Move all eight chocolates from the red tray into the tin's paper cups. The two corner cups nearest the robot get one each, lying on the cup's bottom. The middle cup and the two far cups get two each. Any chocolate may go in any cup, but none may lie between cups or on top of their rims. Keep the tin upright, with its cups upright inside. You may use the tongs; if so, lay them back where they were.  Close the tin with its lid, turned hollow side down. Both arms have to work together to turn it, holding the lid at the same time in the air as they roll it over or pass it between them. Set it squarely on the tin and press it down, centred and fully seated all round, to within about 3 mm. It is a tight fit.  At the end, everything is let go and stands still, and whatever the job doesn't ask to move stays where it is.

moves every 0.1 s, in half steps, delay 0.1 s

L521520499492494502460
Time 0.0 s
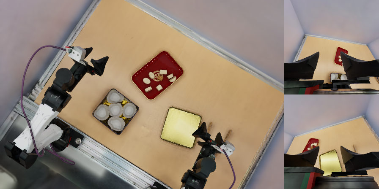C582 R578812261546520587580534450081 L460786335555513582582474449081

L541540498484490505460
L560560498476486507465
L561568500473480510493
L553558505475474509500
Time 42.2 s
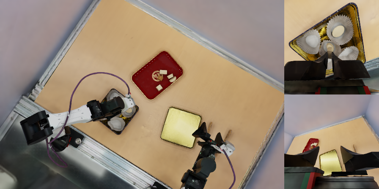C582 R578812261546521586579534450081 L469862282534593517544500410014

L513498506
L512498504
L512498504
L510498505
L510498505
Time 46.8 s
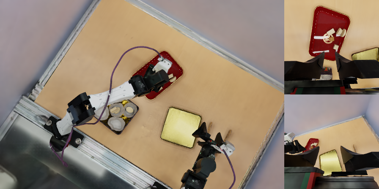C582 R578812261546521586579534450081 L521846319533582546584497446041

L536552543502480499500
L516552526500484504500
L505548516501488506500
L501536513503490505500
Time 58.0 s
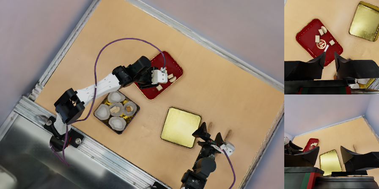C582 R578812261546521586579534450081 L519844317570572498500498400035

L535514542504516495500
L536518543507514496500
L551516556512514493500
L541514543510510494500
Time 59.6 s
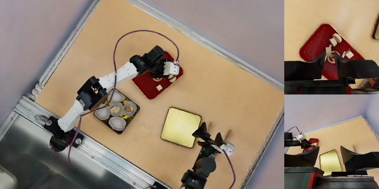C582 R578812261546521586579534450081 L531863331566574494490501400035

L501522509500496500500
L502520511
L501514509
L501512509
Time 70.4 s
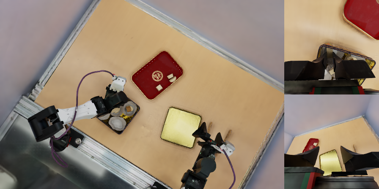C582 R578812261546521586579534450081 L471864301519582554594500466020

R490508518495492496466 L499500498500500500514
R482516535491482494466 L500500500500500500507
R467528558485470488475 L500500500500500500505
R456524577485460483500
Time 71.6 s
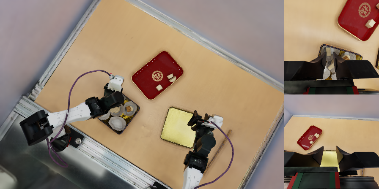C582 R568825280517535592595517476048 L472854302529576559594491466027

R459508558492464484500 L476442507
R460508560491464485500 L471442511496502505500
R455516561489462486500 L463438532494506506500
R454524554486462485500 L453446546493508507500
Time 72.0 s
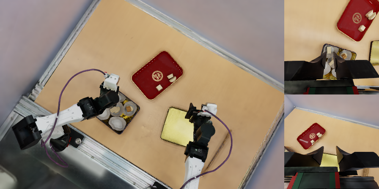C582 R564827289506537593599510490048 L470845304531573561594488467027

R453526553484462486500 L440464551490512514500
R452526555484462486500 L437474551488516515500
R451528554484460486500 L443472549488522515500
R450528552484460486500 L446474550487522513500
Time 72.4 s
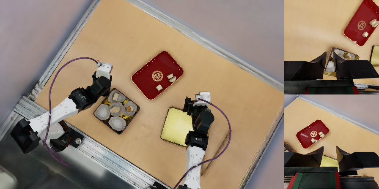C582 R559830298494543590600504505048 L461838314525577559595491471027

R449532550483460487500 L449476550485524514500
R449532550481460488500 L449482550485524514500
R449532548481460488500 L449482548485524514500
R448534546481460488500 L448480549487524513500
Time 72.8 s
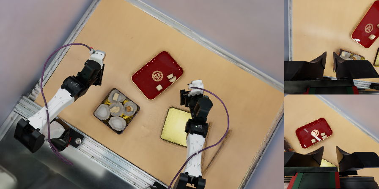C582 R555834308483550585598498520048 L451833325521581555595496469027

R446538543481460488500 L449478550487524513500
R447538540481460488500 L449478550487524510500
R446544538478458488500 L467486530490520506500
R448546534478458488500 L486496508492520502500
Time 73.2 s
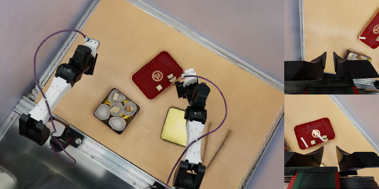C582 R550838317474556578593494536048 L442830335517585550594501466027

R451546528479460489500 L504502491493518500500
R459538509481470493500 L511500491496514498500
R461538498481472495500 L510498496498512497500
R466534495485476498500 L511496498500510496500
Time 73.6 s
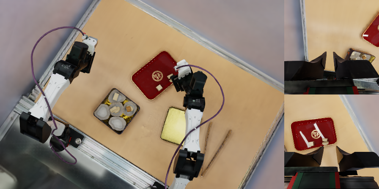C582 R547843323467563570587491549048 L440830335516587547593503463027

R468528501487476498500 L509496499500508496500
R468530498487478498500 L507496500500506496500
R467528497487480498500 L506498501
R467524497488480500500
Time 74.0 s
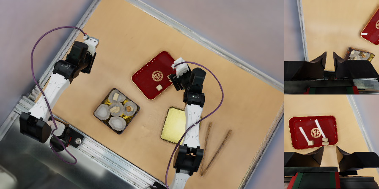C582 R546847325464567565583491555048 L441829334520587545591501459027

R467522497491480501500
R468522498491482501500
R471520495491484501500
R471514492492486502500
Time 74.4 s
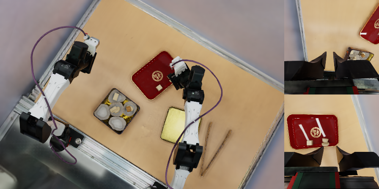C582 R545849326462569561579490560048 L442829334521587545591500458027

R473508491493488504500
R473504491493490504500
R474502492496492505500
R474504492496492505500
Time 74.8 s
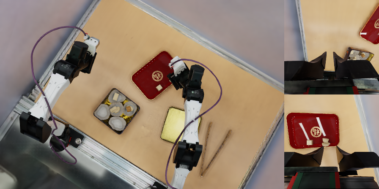C582 R544850326462570560578490561048 L442829334521587545591500458027

R476508491496492505500
R483508492495494503500
R492506495
hold
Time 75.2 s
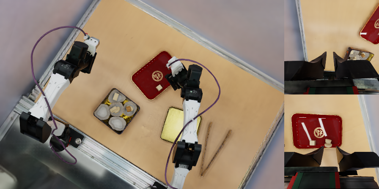C582 R541850325458571557576493564048 L442829334521587545591500458027

R504498502
R504494502
R504494502
R504496502
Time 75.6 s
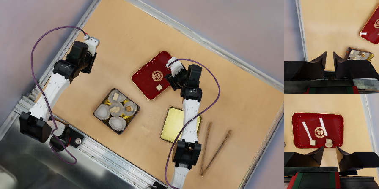C582 R541851325458571556576494565048 L442829334521587545591500458027

R504496502
R504496502
R504496502
R504496502
R504496502
R500518500498496501500
R499538498496492500500
R498540497494492501500
R497554495491492501500
R496554490489494502500
R498548492489494502500
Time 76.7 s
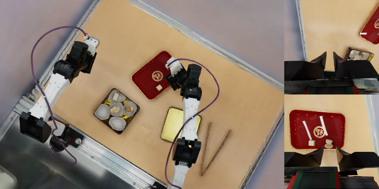C582 R540856326456572554574495567048 L442829334521587545591500458027

R498538492491494501500
R498534492492496502500
R498532489492498502500
R498530489492498502500
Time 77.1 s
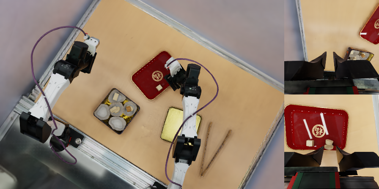C582 R540860326455573551573496569048 L442829335521587545591500458027

R499534491492498502500
R499536491492498502500
R499532491492500502500
R499524491492500502500
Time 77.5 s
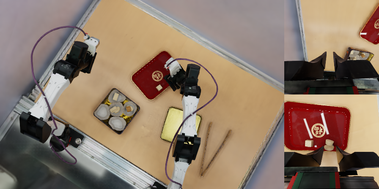C582 R540864325455574550572498569048 L442829335521587545591500458027

R500516493
R500512493
R499514491
R498514489
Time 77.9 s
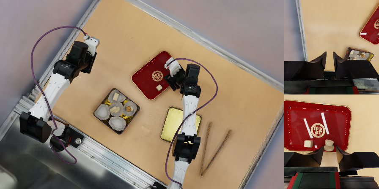C582 R540864326455574550572498569048 L442829335521587545591500458027

R498514489
R499514491
R500512493
R500508496
